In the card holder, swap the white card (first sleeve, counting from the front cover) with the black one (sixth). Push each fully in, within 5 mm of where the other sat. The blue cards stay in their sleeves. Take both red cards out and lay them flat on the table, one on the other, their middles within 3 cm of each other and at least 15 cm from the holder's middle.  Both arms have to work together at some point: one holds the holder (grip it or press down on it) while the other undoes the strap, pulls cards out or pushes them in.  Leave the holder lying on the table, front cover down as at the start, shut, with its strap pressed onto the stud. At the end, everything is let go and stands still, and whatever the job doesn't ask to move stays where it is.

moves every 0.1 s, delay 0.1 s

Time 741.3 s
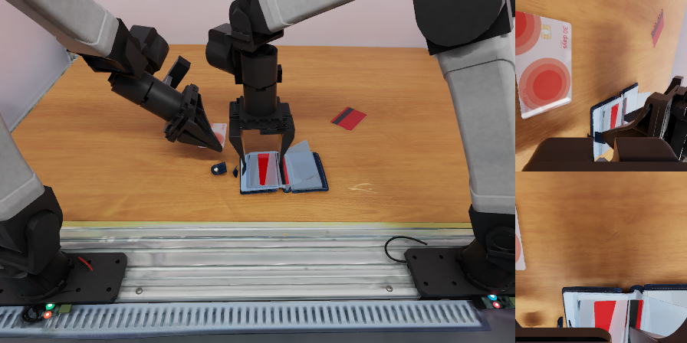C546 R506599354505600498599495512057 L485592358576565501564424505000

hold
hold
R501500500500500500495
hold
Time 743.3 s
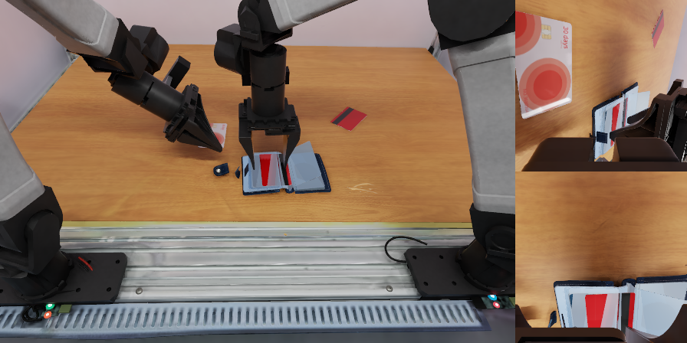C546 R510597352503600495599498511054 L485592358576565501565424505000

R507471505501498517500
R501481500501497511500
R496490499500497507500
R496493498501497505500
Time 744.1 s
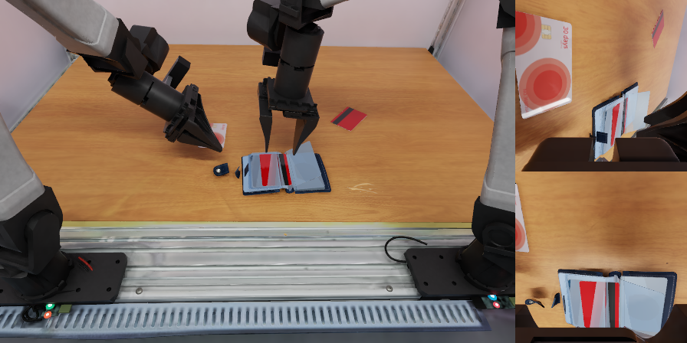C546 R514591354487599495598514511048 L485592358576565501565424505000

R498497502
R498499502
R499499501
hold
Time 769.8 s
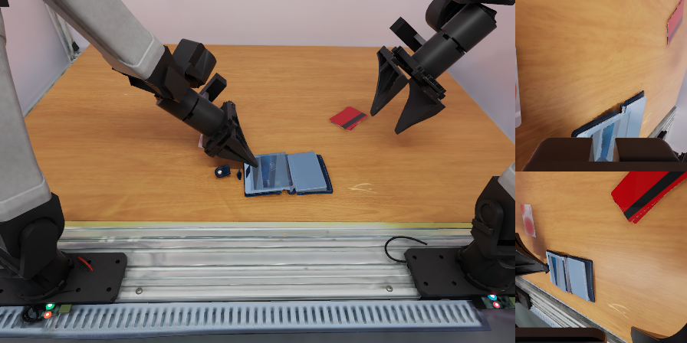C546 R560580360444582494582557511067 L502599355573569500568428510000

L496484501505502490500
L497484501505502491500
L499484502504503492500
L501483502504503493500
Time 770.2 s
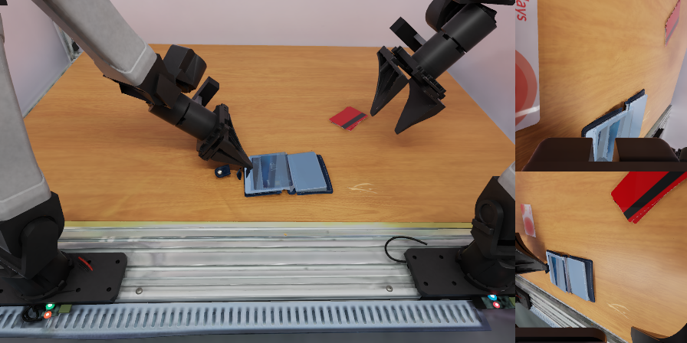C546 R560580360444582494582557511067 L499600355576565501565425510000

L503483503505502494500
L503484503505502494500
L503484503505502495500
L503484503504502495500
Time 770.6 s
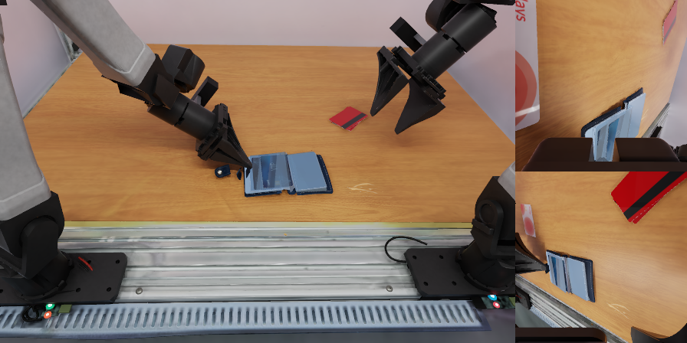C546 R560580360444582494582557511067 L499599355577564500564424509000

L502485503504501495500
L502488503503501496500
L501493501
hold
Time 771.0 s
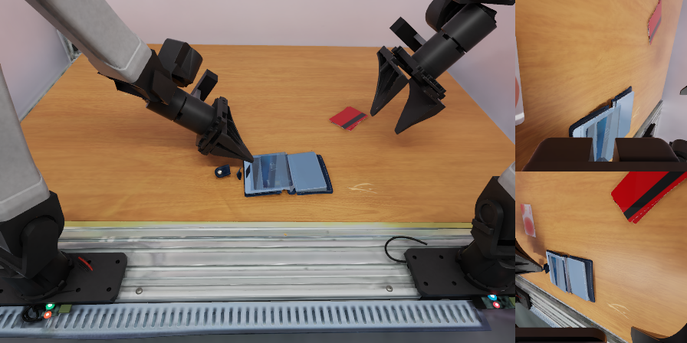C546 R560580360444582494582557511067 L500596355579561501561421506000

hold
hold
L501504500
L502508500
L502512499
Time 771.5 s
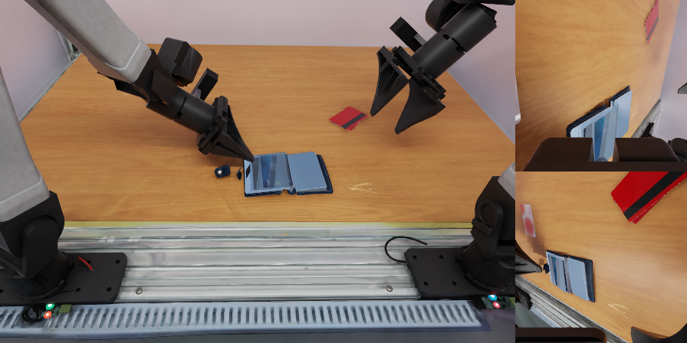C546 R560580360444582494582557511067 L500595355580560502560420505000

L502517497
L501518495496499503500
L500517494495499503500
L499516495495499503500
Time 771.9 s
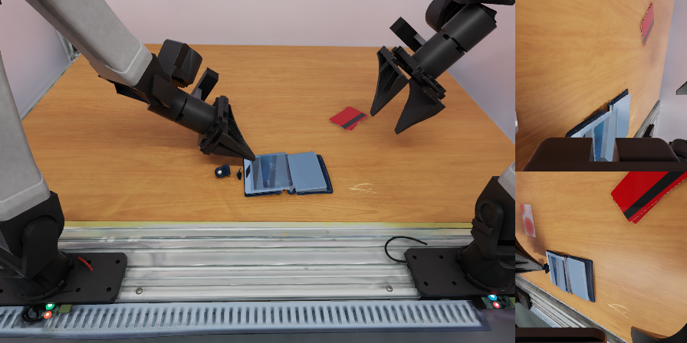C546 R560580360444582494582557511067 L501596356581559503559419503000

L499517495495499504500
L499518494494499504500
L499519494494499504500
L498519494493499504500
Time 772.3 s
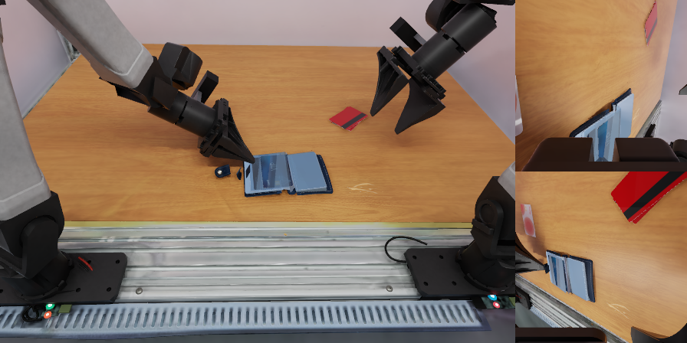C546 R560580360444582494582557511067 L500597356580559503559419503000

L498519494493499504500
L499516495494499504500
L500514495495499503500
L502512496496499503500
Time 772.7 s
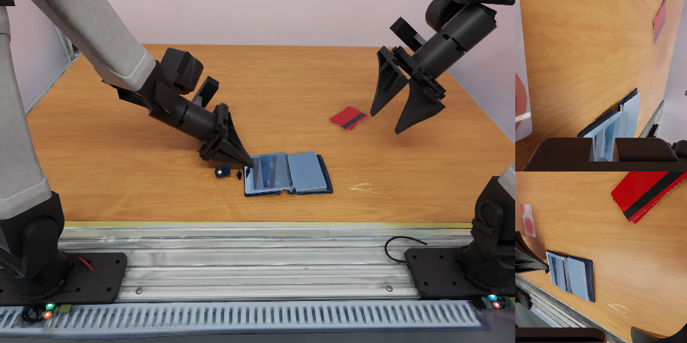C546 R560580360444582494582557511067 L500599355580560501560420505000

L504512496496499503500
L506512496495499503500
L507513496495499503500
L508512498496499503500
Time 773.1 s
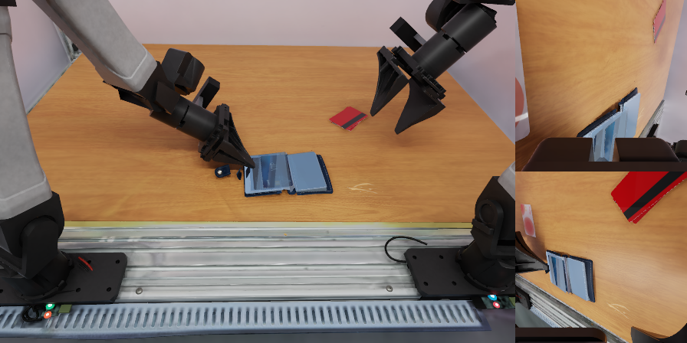C546 R560580360444582494582557511067 L501600355580560501560420505000

L509510500497498503500
L508509500497498503500
L506509501497498503500
L504509501497498503500
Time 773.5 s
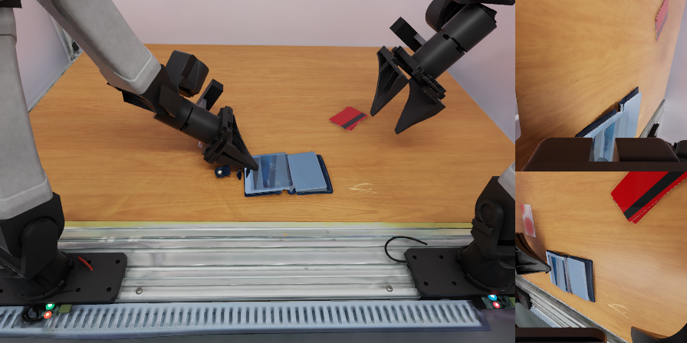C546 R560580360444582494582557511067 L502600354580560500560420506000

L504509502497498503500
L504509501497499503500
L504509501497499503500
L503508501498499503500
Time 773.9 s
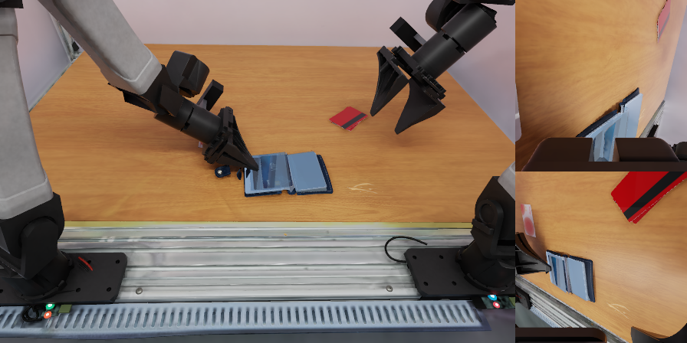C546 R560580360444582494582557511067 L502600355580560500560421507000

L502508500499499503500
L500508500499499503500
L500508500500499503500
L500507499
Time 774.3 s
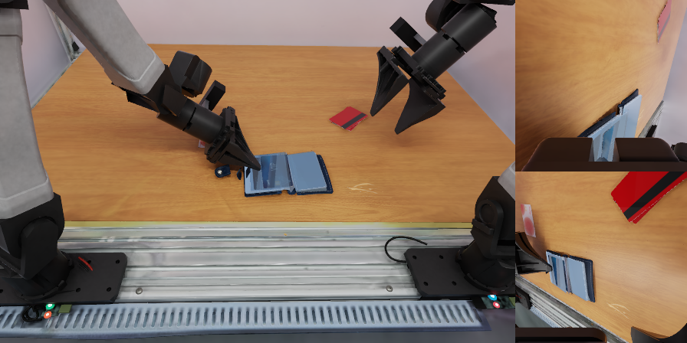C546 R560580360444582494582557511067 L503600355580560499560420508000

L499507499
L499507499
L499507499
L499507499
L499507499
L499507499
L499507499
R485502498500500496500 L499505500501500502505
R471505496500500491500 L500504500
R468506494500501490500 L500503500
R469506491500504488500 L500501501502500501500
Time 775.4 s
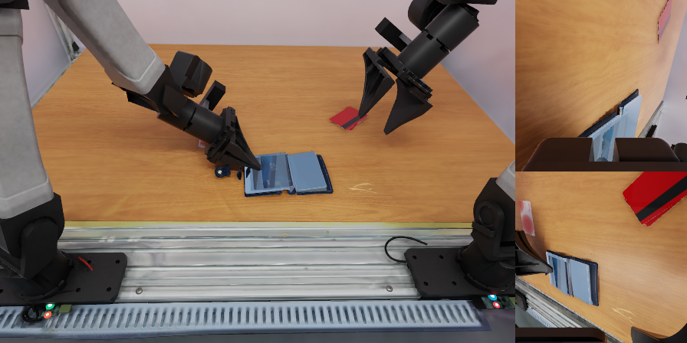C546 R553581360448585492583553515067 L503600355580560499560421509000

R470507491500505486500 L500499502
R473506491500505486500
R472506492500506486500 L496495503503500501500
R470506496502507485500 L491491503503500501500
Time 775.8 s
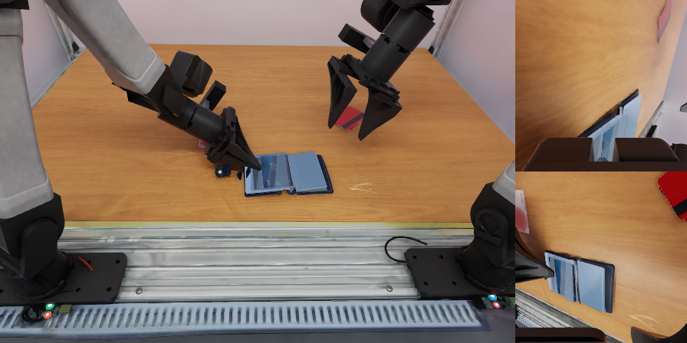C546 R541583357459591491589542516067 L504600355580560499560421509000

R472506500503506487500 L489490503504500500500
R473509504503506486500 L485486504505500499500
R475514506503506485500 L481482505505500498500
R473517506503506484500 L474478506505500498500
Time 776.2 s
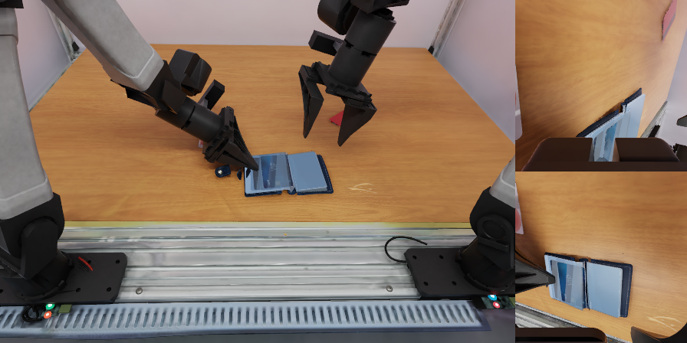C546 R531585354472596492594529516067 L501600355578563499563423510000

R472517504503505484500 L471475506506501497500
R473516504503505484500 L469474506506502496500
R475515504503505485500 L471473506507503495500
R483511505504505489500 L481475506508504494500
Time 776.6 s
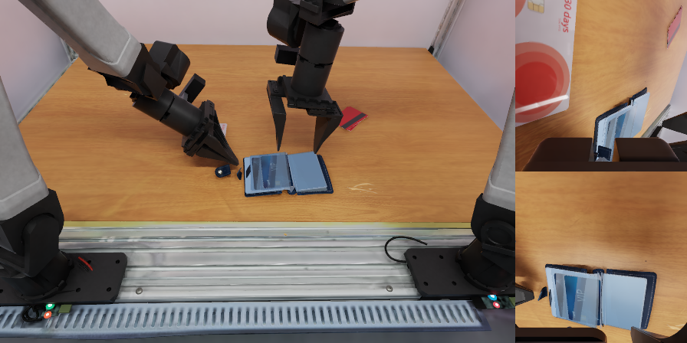C546 R520590353488599493598513516067 L491598355575566499566426514000

R486509505504504490500 L492477507509504493500
R488507505503504491500 L499479507508504493500
R487508505503503492500 L500480505507503493500
R488508504502502493500 L500481506506502494500
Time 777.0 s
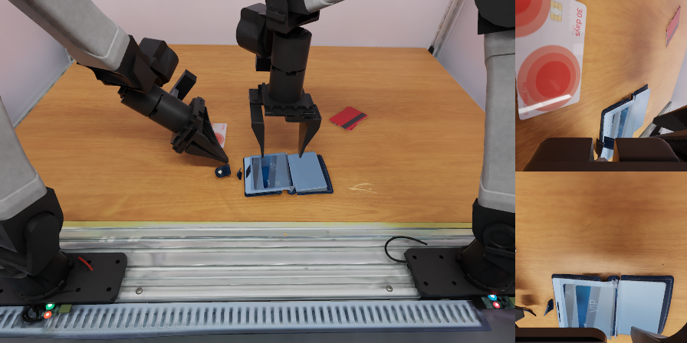C546 R514593353498600495599503515067 L488597355575566499566426511000

R494505503502502494500 L500481505505501494500
R497506503502502497500 L500481506505501494500
R500507503 L501484505505501495500
R501508502 L501490502503501496500
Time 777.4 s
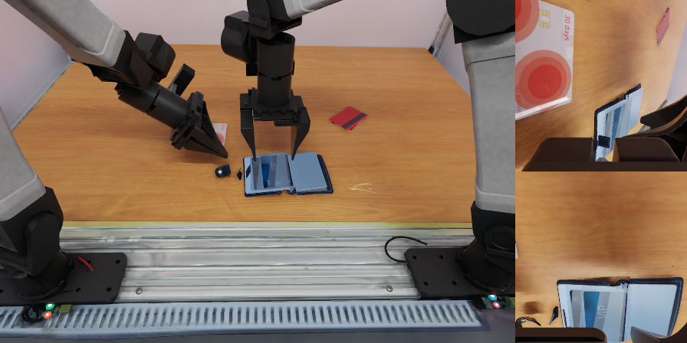C546 R511595354502600496599498513067 L488593356577564501564423507000

R502511502 L500496500
R502513501
R503513500
R505512498
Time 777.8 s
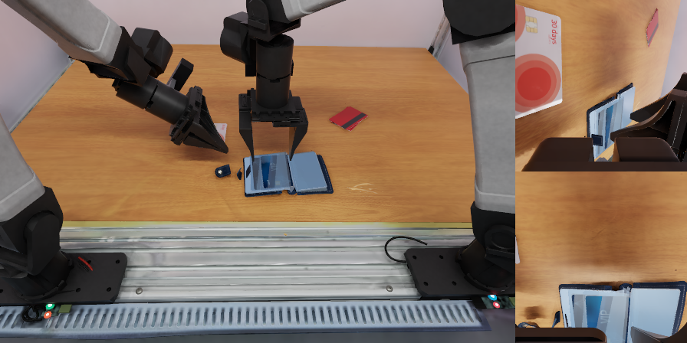C546 R510596354502600498599499513067 L488591357579562501561421506000

R506511497499500497500
R506510497499500497500
R506509497499500497500
R506509497
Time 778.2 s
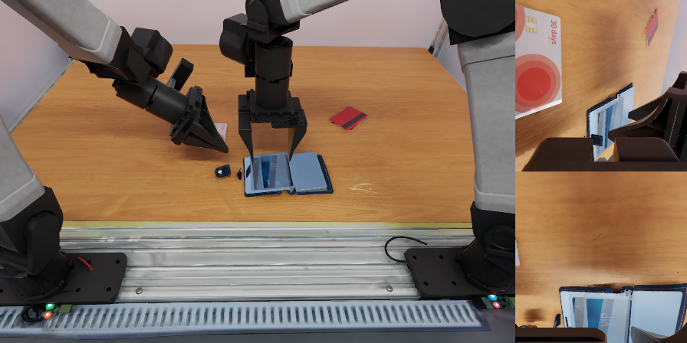C546 R510597355502600498599499513067 L488591357579562502561421505000

R506508497
R505508497
R504505498
R501502499
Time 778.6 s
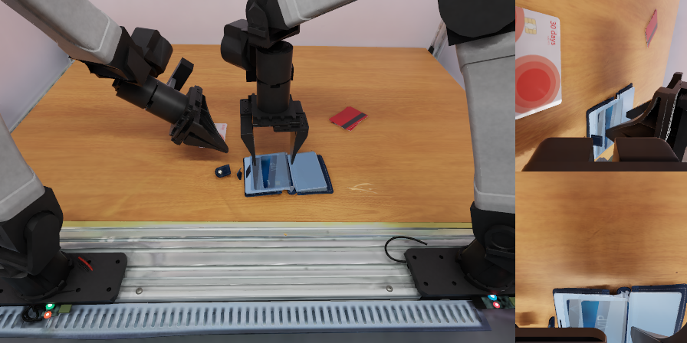C546 R511598354504600497599497513067 L488591357579561502561421505000

hold
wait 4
R501502500
R501504499499500499500
R502505498
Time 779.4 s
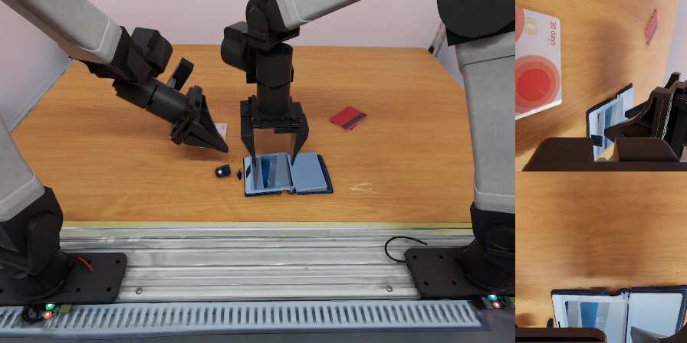C546 R511599354504600497599497513067 L488591357579561502561421505000

R502506498498500498500
R502506498
R502506498498500498500
R502504499
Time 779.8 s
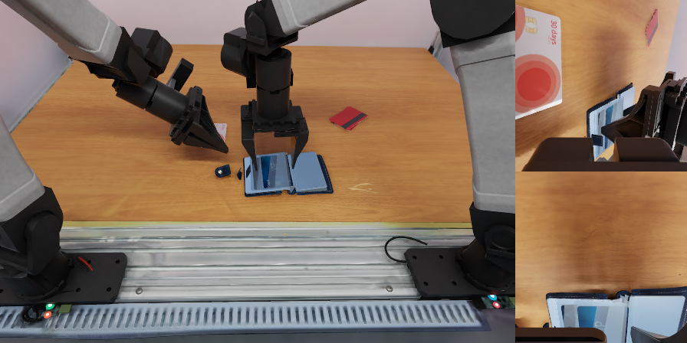C546 R512601354505600496599495513067 L488591357579562502561421505000

R501503499
R501503499
R501503499
R501503499
R501503499
R501503499
R501503499499500499495
R501503499499500499495
R502503500499500499495
R503503500
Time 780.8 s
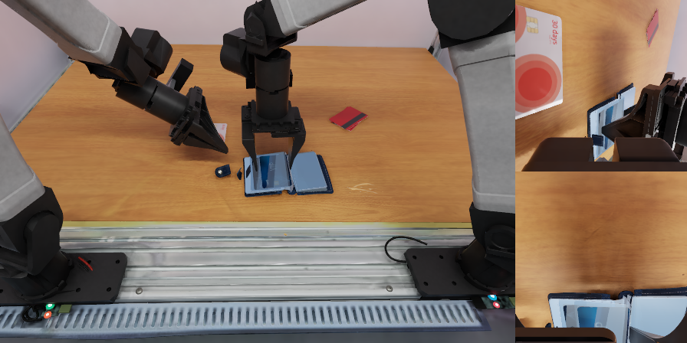C546 R511601353505600495599496512061 L488592357579562502562421505000

R503503500
R503503500
R504502500
R503502500
R503503501500499499495
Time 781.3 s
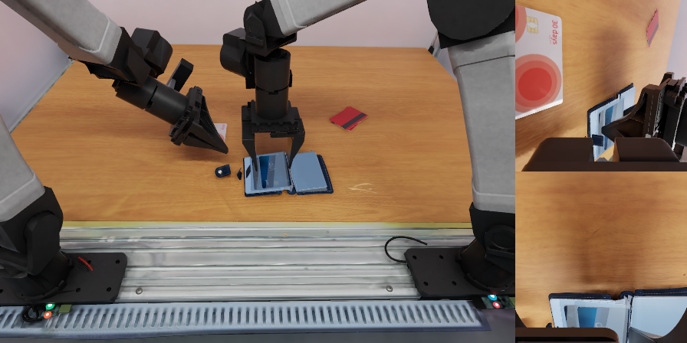C546 R511601353504600495599496512059 L488592357579562502562421505000

R503503501500499499495
R504502500
R505502500
R504502501
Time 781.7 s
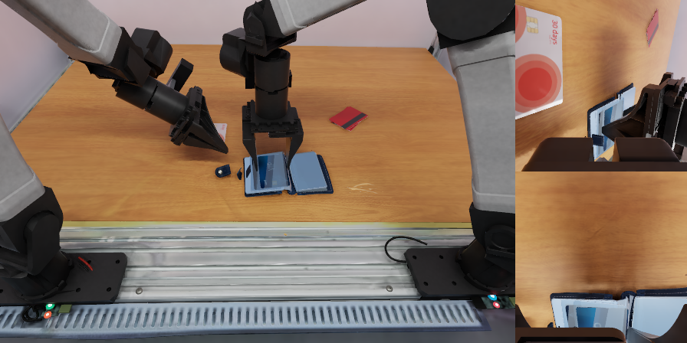C546 R511601353504600495599497512055 L488592357579562502562421505000

R504503501
R504502501500499498495
R504502501500499498495
R504502501500499498495
R504502501500499498505
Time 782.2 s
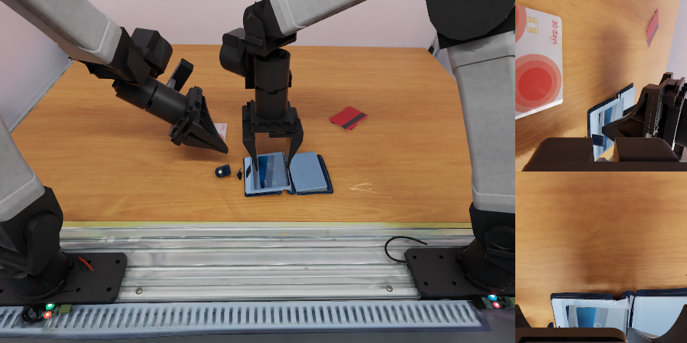C546 R511601353504600495599497512055 L488592357579562502562421505000

R504502501
R504502501
R504502501
R504502501
R504502501
R504502501
R504502501
R504502501
R504502501
R504502501
R505502501
R504502501
R504502501
R505502501
R504502501
R504502501
R503500501501500503500
R502498501502500509500
R503496498501499513500
R502494497500499516500
R501491497499500520500
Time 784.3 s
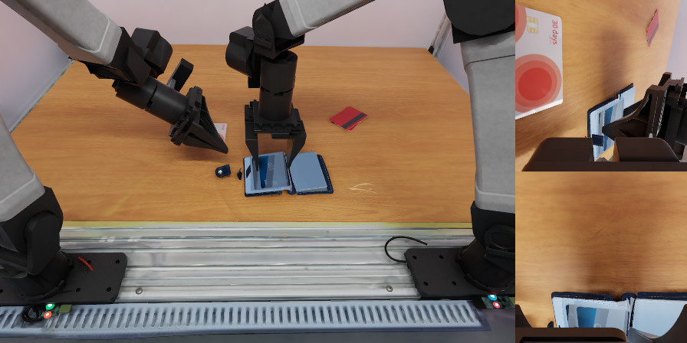C546 R511602353497600497599504513054 L488592357579562502562421505000

R499488497498500524500
R499487496497500526500
R500486496497500527500
R500487496497500525500 L506503498
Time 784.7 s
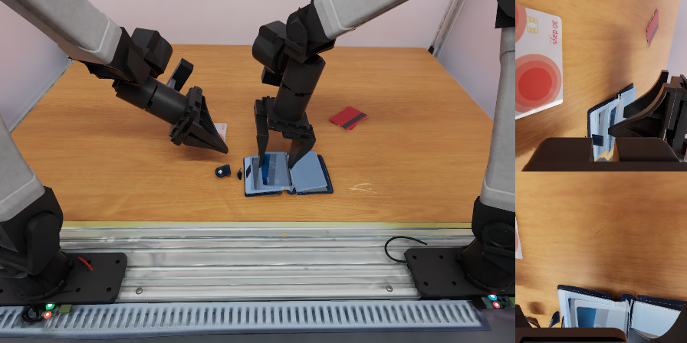C546 R512601353474596496595527513054 L488592357579562502562421505000

R501487496497500523500 L512506497
R501487496498499521500 L515509495498500499500
R501487496499499521500 L518511491497501500500
R502487496499499521500 L518514491495500501500
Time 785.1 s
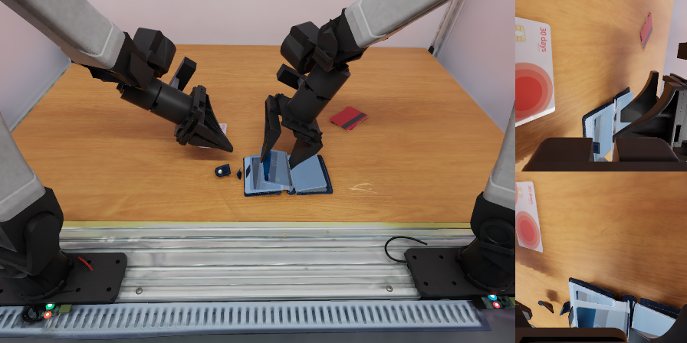C546 R512600354451587494586549511054 L491592358580560505560420502000

R502487496499499521500 L518514492495500501500
R502488496499499514500 L512511494495499502500
R502489496500499508500 L511510494495499502500
R501491497501500504500 L511510495497500502500
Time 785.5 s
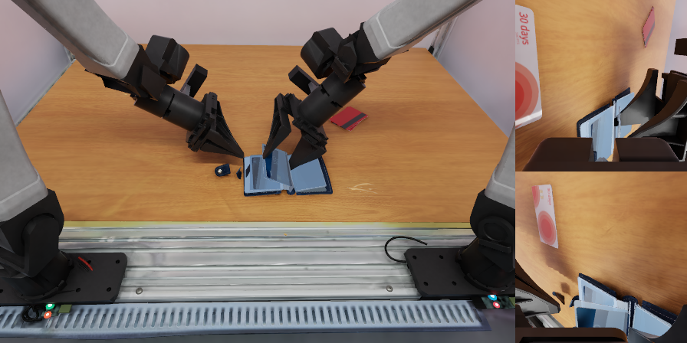C546 R512600354437577492577563510054 L496594357580560504560420504000

R501491497501500503500 L512511495497500501500
R502491497 L508510495497500502500
R501491497 L507509495497500502500
R501491498 L508509495497501502500
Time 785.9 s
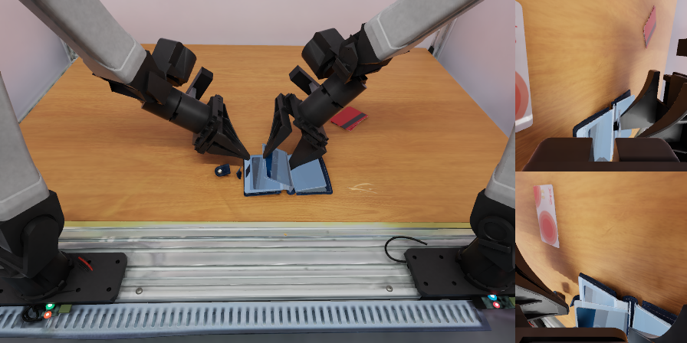C546 R512600353436577492576564510054 L498596357580560504560420504000

R500492499 L510510495497501501500
R499492501 L511509496
R498492502 L509507497
R497492504 L506505497
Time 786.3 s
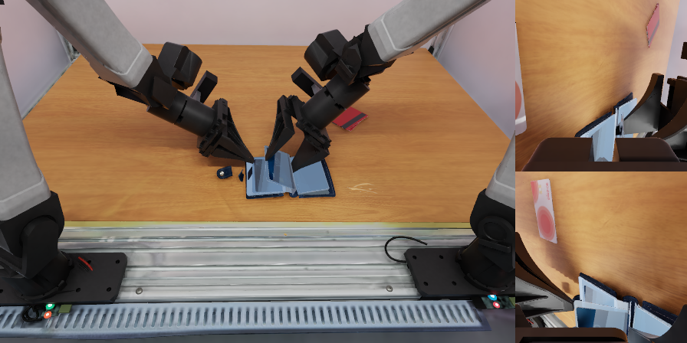C546 R513600352436577492576564510054 L500597356580560503560420505000

R497493504 L505505498
R497494504 L504504498
R497495504 L504504498
R498495503 L504504498
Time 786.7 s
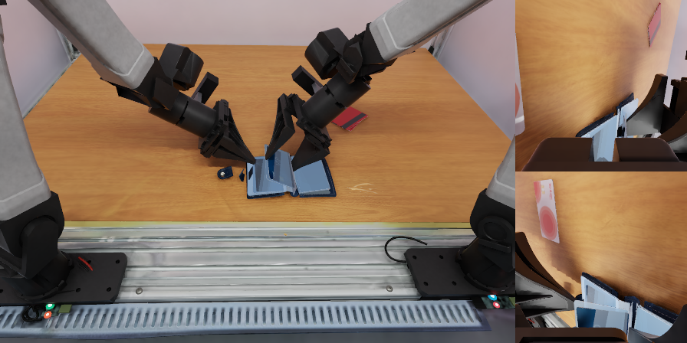C546 R513599352436577492576564510054 L501598356580560503560420506000

R498496503 L504503499
R498496503 L503501501
R498497503 L502499502
R498498503 L502498503
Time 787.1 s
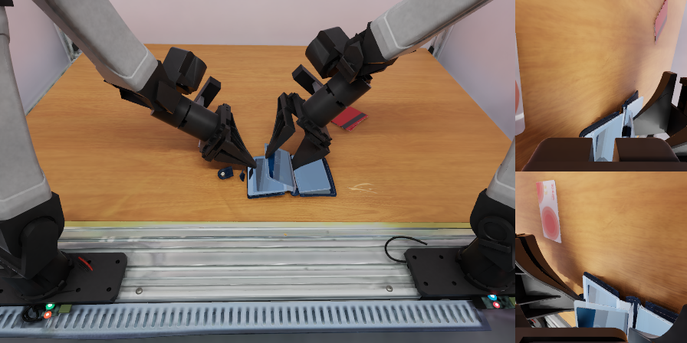C546 R513598352436576492575565510054 L501599355579561501561421507000

R498498503 L502497503
R498498503 L501498503
R498498502 L501499502
hold
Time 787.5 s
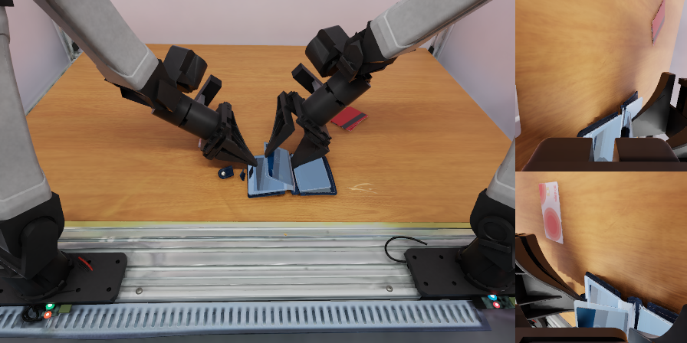C546 R512598353435576493575565510054 L502599356579561502561421506000

hold
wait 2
L503501499
L507502498
L510503498
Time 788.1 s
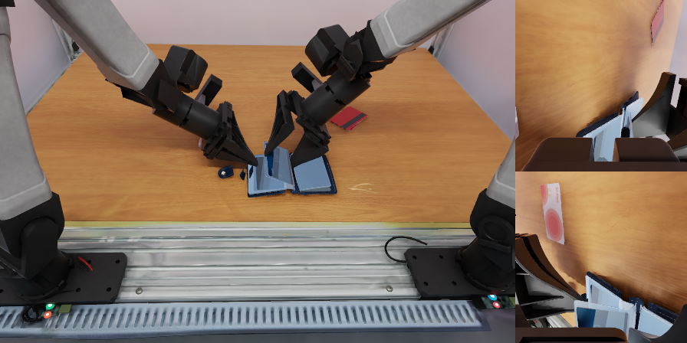C546 R512598353435576493575565511054 L502599356580560502560420505000

L510503498
L506504499
L503504500
L501505500
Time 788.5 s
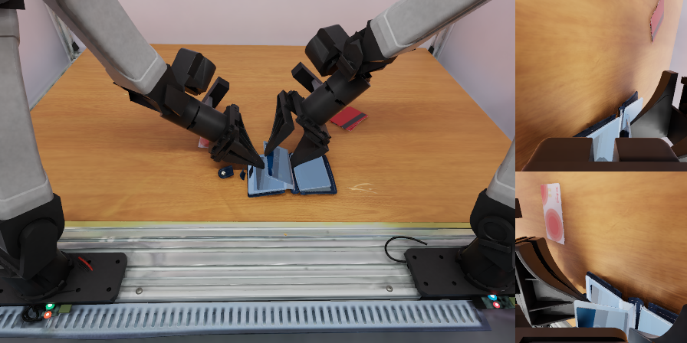C546 R512598353435576493575565511054 L505600355580560502560420505000

L500506500
R500500500500500500514 L500507500
R499499500 L500509500
R499499500500500500505 L500510500
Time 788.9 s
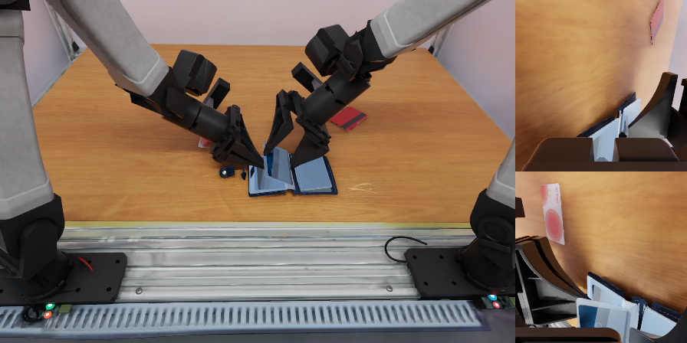C546 R512598353435576493575565511064 L506600355580560502559420505000

R499499499500500500493 L500510500
R505493499 L499510500
R510486499 L498511499500499503500
R514479501 L498510499500499504500
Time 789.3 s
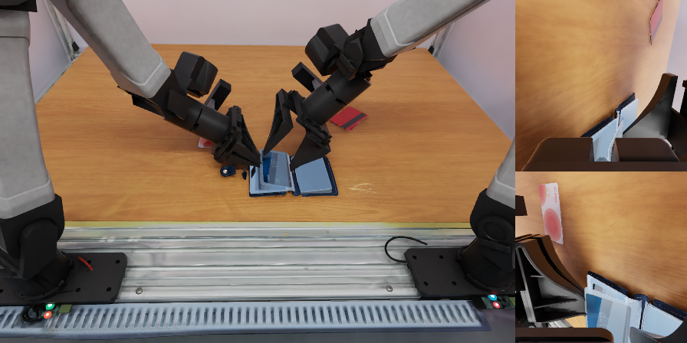C546 R513597352436576492576565509062 L507600356581558501558419505000

R516477505502499502500 L497510499500499504500
R526482506503498500500 L497510499500499504500
R534487505503498499500 L497510499500499504500
R539491505504498498500 L497509498499499503500
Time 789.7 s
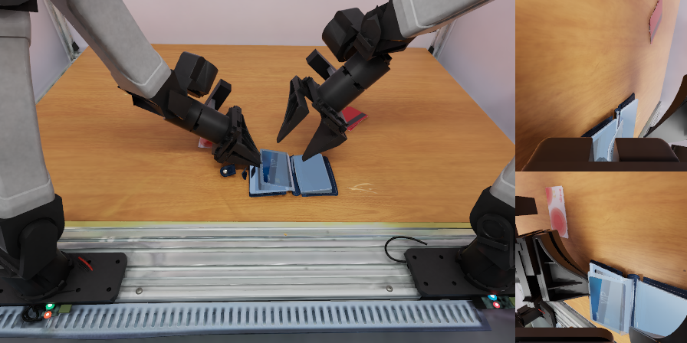C546 R520590353436576491576565506062 L507600356581558501558419505000

R540492506505497498500 L499509498500499503500
R540491506506496498500 L501509498500499503500
R539492507506495498500 L503509499499499503500
R540492506506495497505 L504509499499499504500
